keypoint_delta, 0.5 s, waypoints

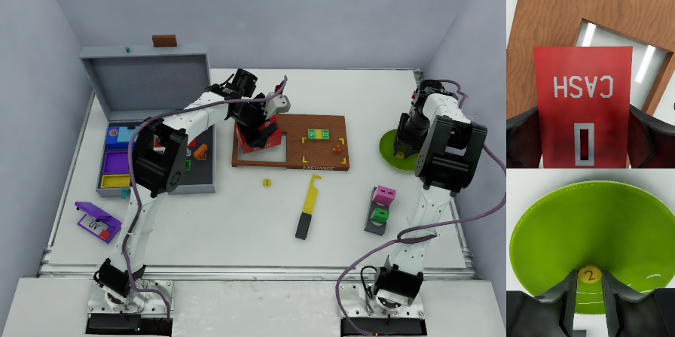R 455 956 597, 7 98 17, 93 -1 -36, 25. L 22 915 633, 59 79 18, 30 0 -96, 72. Camera 976, 0 87 49, 100 0 0

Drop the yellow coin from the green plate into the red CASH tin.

R492468497509499499486500509 L496490498503501486492500516
